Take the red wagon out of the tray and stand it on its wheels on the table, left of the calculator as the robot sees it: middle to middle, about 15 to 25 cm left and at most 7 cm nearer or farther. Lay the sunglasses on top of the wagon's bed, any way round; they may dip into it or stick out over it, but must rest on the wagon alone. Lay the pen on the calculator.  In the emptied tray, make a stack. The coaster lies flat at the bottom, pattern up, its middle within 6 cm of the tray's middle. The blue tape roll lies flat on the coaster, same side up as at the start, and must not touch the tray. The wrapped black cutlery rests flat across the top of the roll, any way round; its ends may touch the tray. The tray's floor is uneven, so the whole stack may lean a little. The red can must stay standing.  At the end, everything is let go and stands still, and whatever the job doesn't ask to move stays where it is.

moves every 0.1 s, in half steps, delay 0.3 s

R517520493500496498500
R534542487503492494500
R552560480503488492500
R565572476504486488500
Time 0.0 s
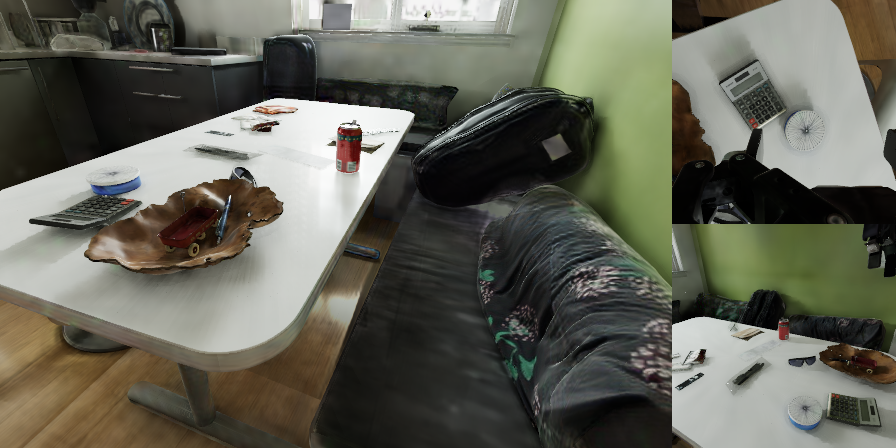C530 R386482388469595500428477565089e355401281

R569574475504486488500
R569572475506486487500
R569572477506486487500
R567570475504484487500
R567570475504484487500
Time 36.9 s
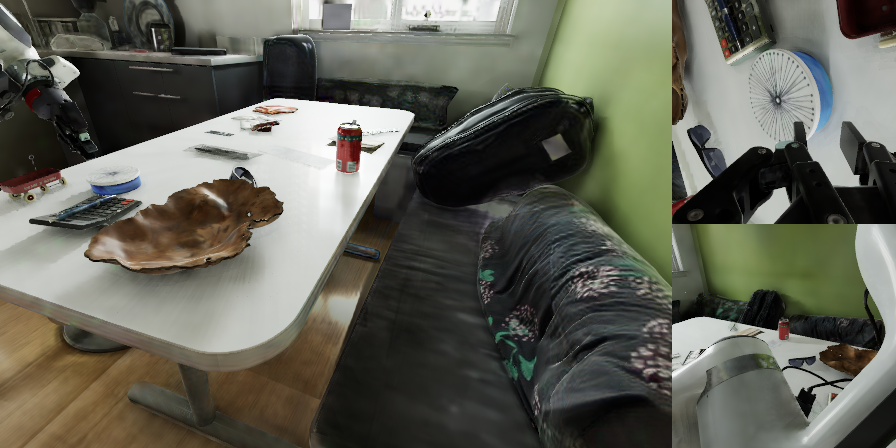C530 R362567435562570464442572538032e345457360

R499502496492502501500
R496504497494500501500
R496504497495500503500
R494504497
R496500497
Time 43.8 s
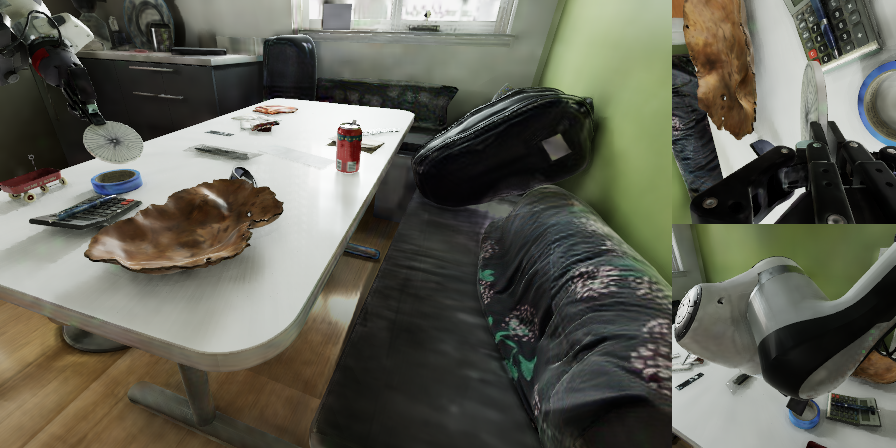C530 R383547421558569457445572542008e355435350

R560484429505524505492
R560484431505524505492
R560486431506524503492
R562488433506524503492
R561490435504524503492
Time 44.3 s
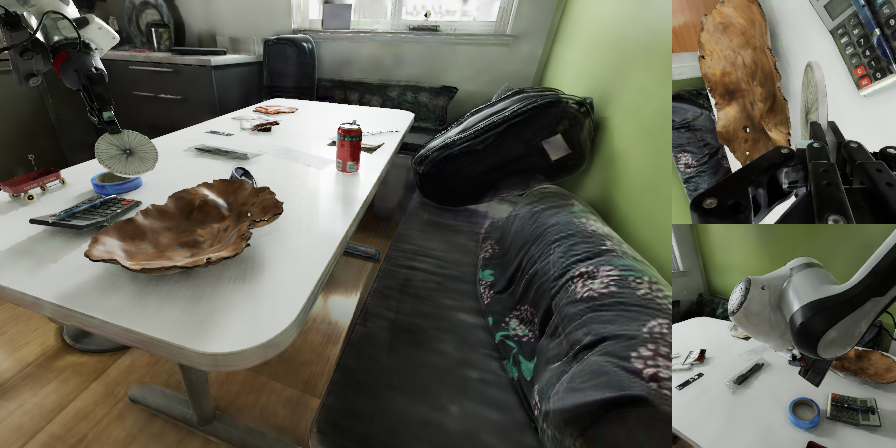C530 R397547408550570449450572549008e361429345

R561490435504524503492
R561490437504524501492
R561492439504524501492
R561492439504524501492
R560494441502524500492
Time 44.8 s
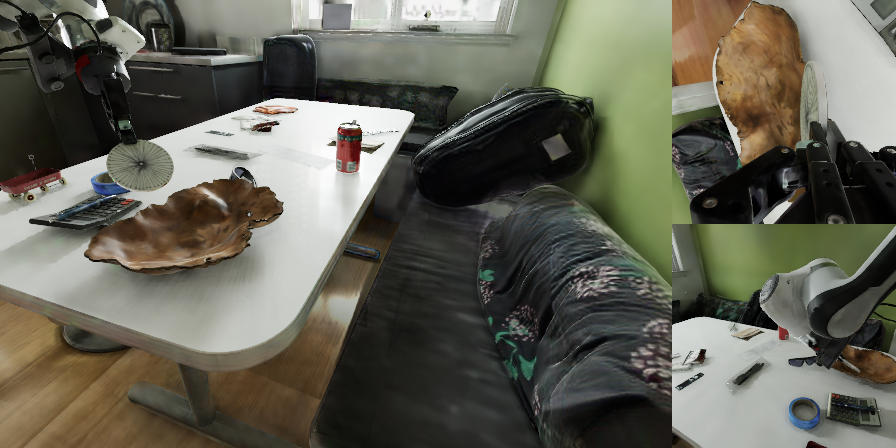C530 R411548395542570443457571556008e367425341

R560494441502524500492
R560496443502524500492
R560498443502524500492
R562500445500524500492
R562502445500524498492
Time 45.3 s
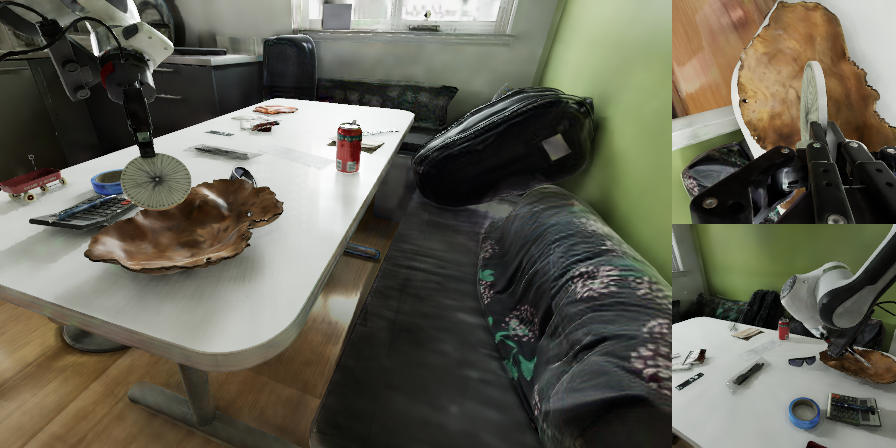C530 R425549382534569436466572560008e372424339

R559504451500522498492
R542506468500518500492
R534512477500512500492
R529516486500508500492
R526516490
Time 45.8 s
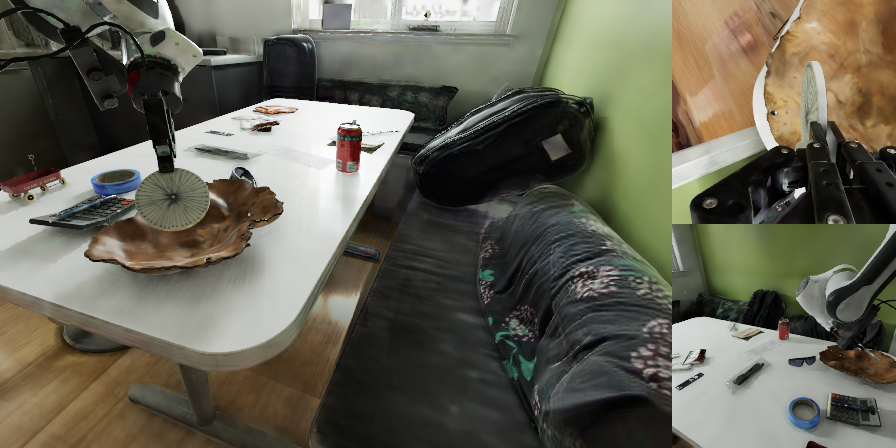C530 R438551370526568431475573564008e378424338

R526514490
R523510494500504500492
R516510501
R511510506
R508514511
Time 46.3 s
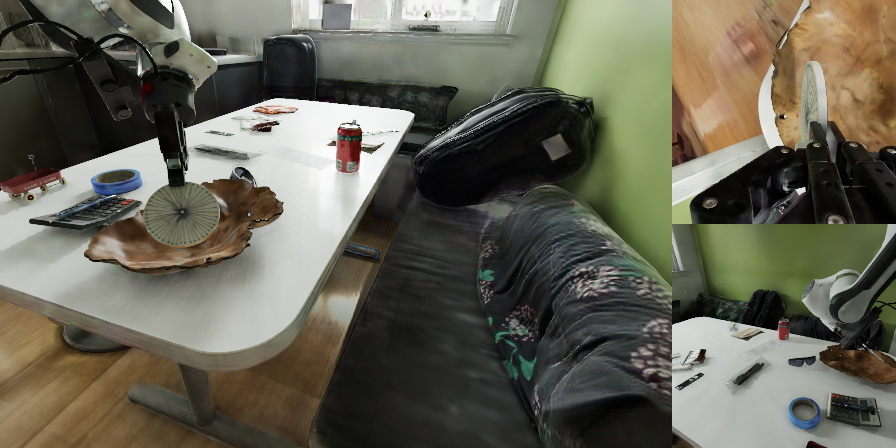C530 R443554365522568430479573564008e381425338

R506516513
R506516513
R506512513
R508506513
R508500515
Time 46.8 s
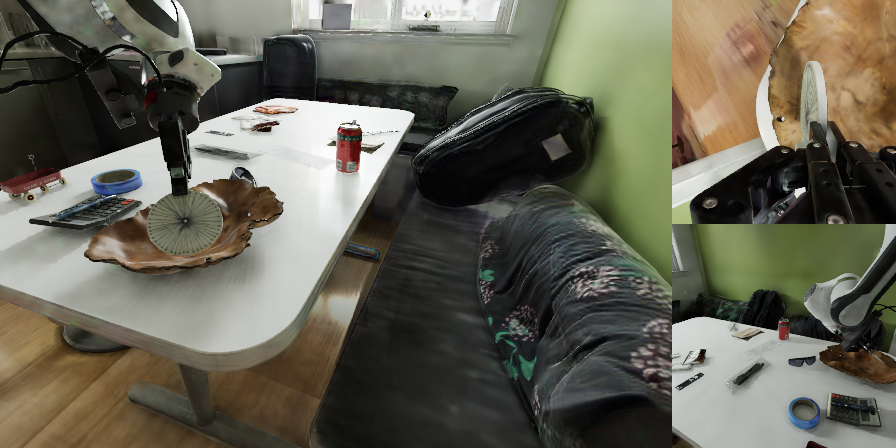C530 R443557364522568430478574564008e381426339

R508498515
R508498515
R508498513
R506498511
R503500507
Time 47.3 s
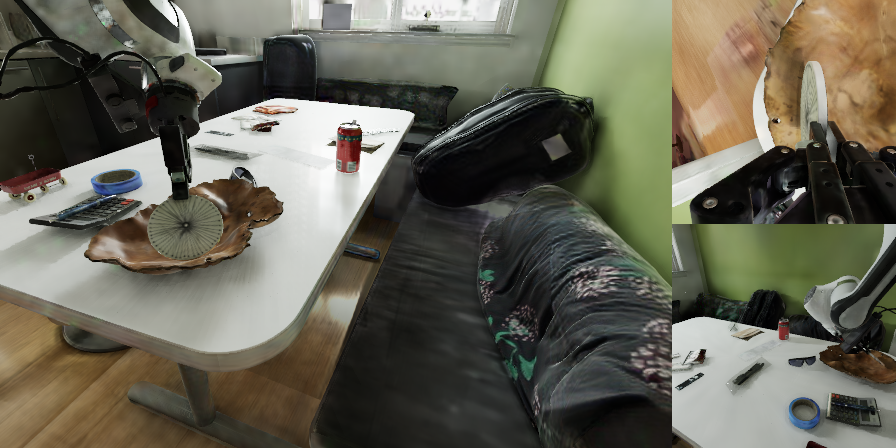C530 R444558364522568430478573564008e382427340

hold
hold
R499496496
R497494495
R497494495
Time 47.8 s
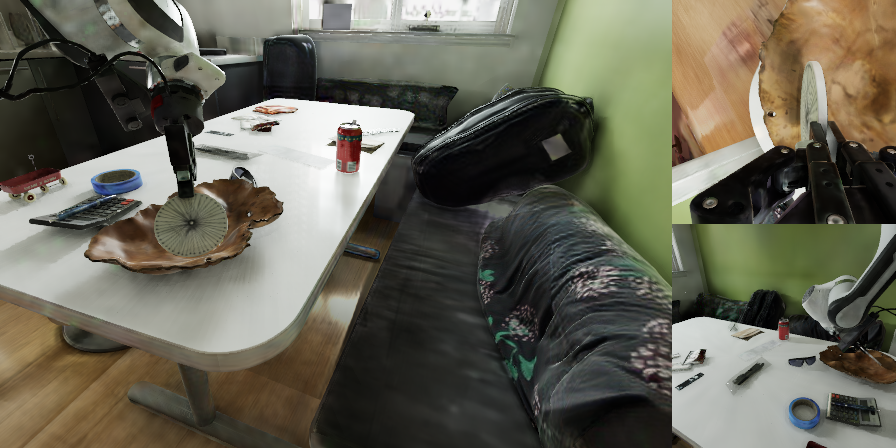C530 R445559366522569431479573565008e382428341

R496494497
R498494498
R498496500
R498496500
hold
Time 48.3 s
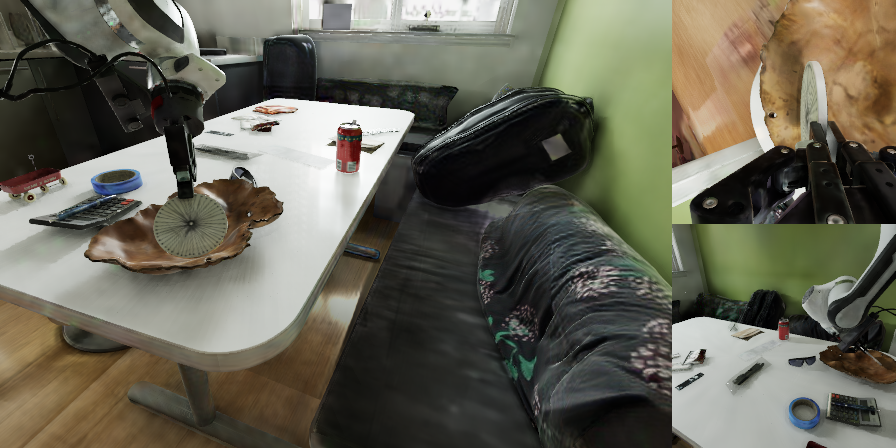C530 R445559365522568430479573565008e382428341

hold
R498506502
R496514501
R495520503
R495526505
R496534513506498501492
R494538521510498502492
R493548531517500505492
R492556537523500506492
R492564539525500506492
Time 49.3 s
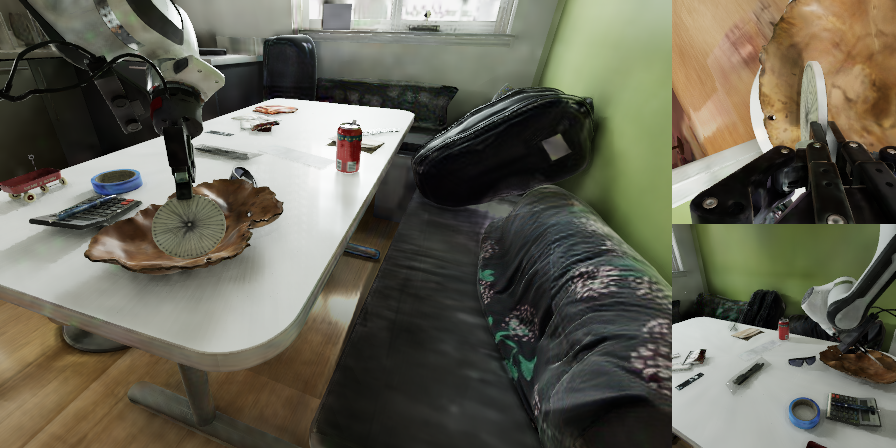C530 R444559365521568430479573565008e382429341

R492566535527498508492
R493570529527498508492
R491574529529498511491
R490572525527498510491
R489570520525498510490
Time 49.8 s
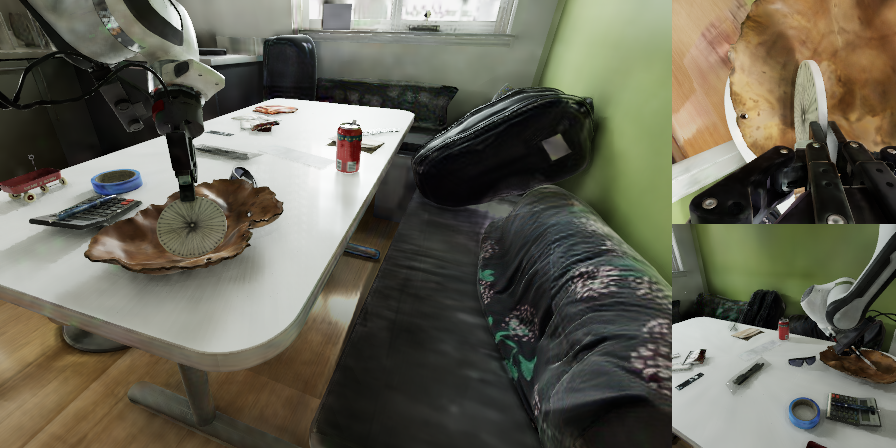C530 R443563371520574436478567571009e382429341

R488562512519498509519
R489554506515498509518
R492548501511498508518
R494534499507498505510
R496524501507496505500
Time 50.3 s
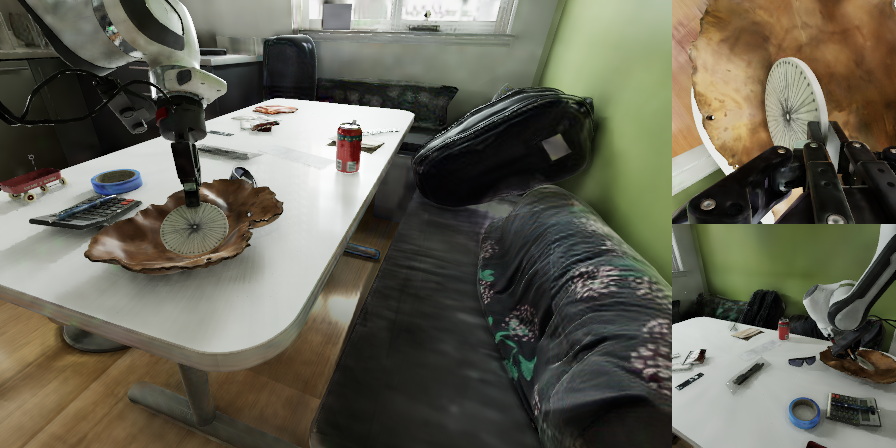C530 R442568375518581444477559578016e384429341

R496518501508496503500
R496514499506498503500
R498510498
R498504498
hold
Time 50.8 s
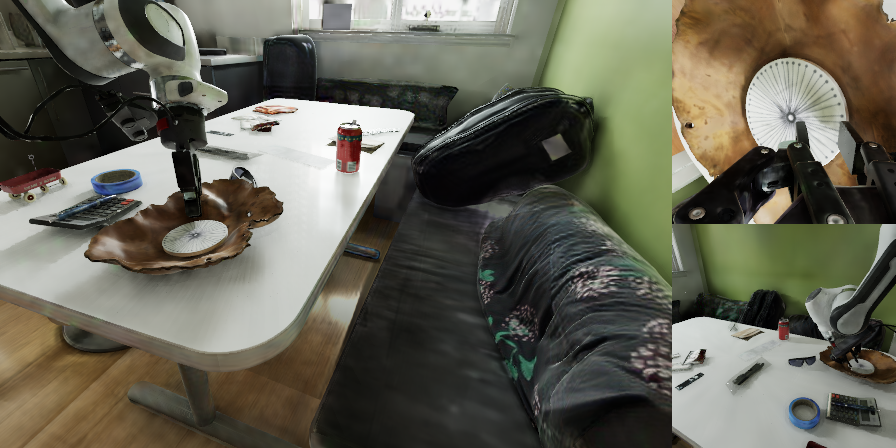C530 R441572376517583447475555579029e385430341

hold
hold
R499486508
R496476513
R495452519
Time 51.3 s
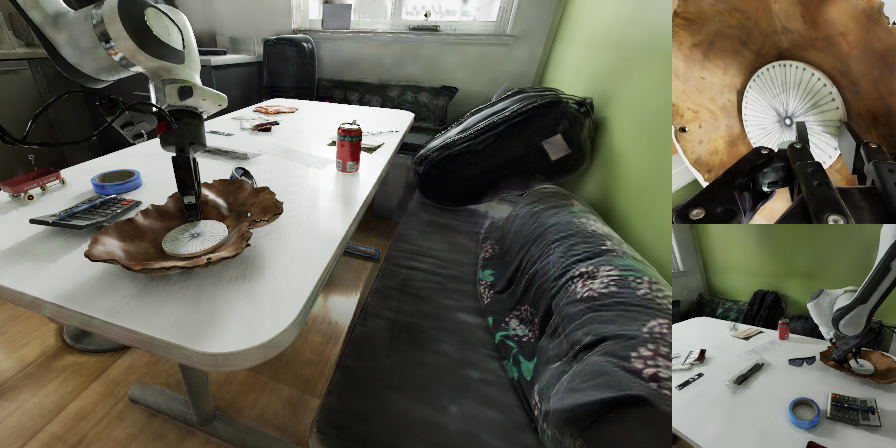C530 R441574375516584448475554580029e385430341

R494430523
R479420529
R465416531
R445432540501492508500
R432450546506484515500
R425468547511478520500
